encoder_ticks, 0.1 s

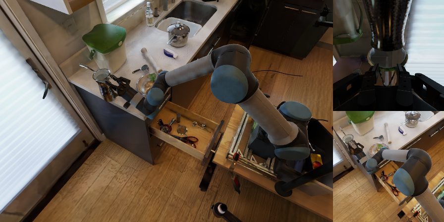R joints -170 -39 79 -64 99 -4, 865 246 183, 92 -1 39, 0 100 1, 32. Camera 266 684 853, 29 -50 -81, -86 -50 0
113,1609,2944,1324,3180,2006,32

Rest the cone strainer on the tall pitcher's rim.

112,1623,2938,1314,3179,2007,0
